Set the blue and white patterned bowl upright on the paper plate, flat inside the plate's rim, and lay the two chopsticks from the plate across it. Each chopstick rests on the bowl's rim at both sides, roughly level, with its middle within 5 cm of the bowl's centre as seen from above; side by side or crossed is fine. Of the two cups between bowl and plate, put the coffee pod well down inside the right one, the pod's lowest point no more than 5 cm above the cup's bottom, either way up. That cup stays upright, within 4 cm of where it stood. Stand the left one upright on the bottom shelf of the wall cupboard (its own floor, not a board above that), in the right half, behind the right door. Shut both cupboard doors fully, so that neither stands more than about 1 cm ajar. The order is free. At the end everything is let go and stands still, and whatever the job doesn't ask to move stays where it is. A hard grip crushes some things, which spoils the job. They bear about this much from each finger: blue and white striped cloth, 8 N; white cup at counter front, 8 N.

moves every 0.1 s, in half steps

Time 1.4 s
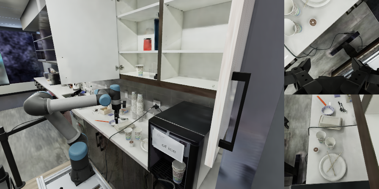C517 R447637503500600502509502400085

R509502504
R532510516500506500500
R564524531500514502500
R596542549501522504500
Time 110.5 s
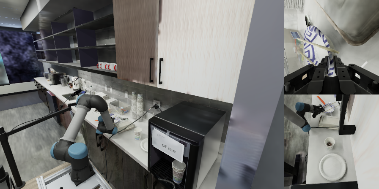C517 R405709626517561578481579442012

R511468494502502500500
R512470491
R510472492
R512472491
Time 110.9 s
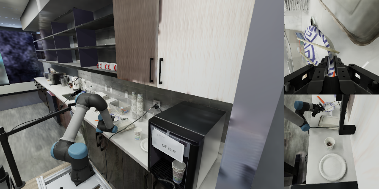C517 R406703625518560578481580443012

R514472491500504500500
R516472490
R516474488
R517476486
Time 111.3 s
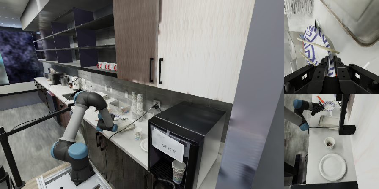C517 R408698623519560578480580444012

R521478485500504500500
R523478483
R521480483
R522482481500504502500
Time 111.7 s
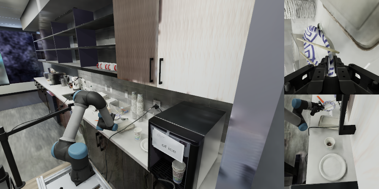C517 R411693620520559578479580444012

R524486480
R528488480500506500500
R526488480
R526490480500504500500
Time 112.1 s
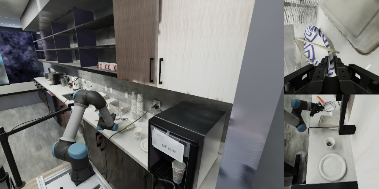C517 R414691617522559577478580445012

R528492478500504500500
R530494477500506500500
R530494477
R530494477500504502500
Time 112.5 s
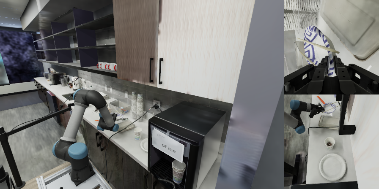C517 R419690613524559577476580445012

R528496478500504502500
R526496478
R528496478500504500500
R528494478500504500500
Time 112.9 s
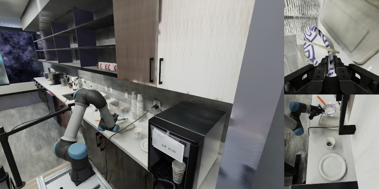C517 R423689609525559577475580446012

R530494477500506500500
R527494476
R529494475500506500500
R527494476
